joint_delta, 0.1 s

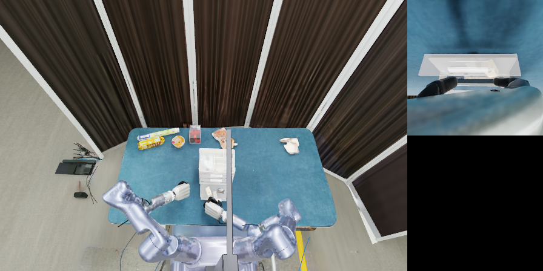R joints 39 -110 -1 -94 -81 54 -126, 283 1 80, 68 -9 -73, 10 99 -3, 53, tips -4 89 122, -14 132 140, -22 85 85, -38 77 76, -54 79 68. L joints -51 -70 14 -102 84 51 66, 344 203 108, 43 28 -86, 22 -95 -20, 49, tips -5 88 121, 8 128 143, 19 82 84, 31 76 70, 49 80 63. Camera -117 45 1411, 54 1 -84, 0 -100 -1

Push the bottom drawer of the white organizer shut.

R501476482549458509536499t500501499i500500500m500500500l500500500 L500500500500500500500506t500500499i500499500
